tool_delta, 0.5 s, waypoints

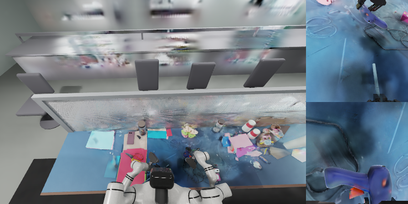R 320 1237 457, -7 89 46, -67 -38 64, 41. L 54 1234 296, 57 81 12, 49 -21 -85, 5. Camera 1316, -1 75 66, 100 2 0

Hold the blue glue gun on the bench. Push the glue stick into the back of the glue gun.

R514508484489497517459 L567519533503503483495
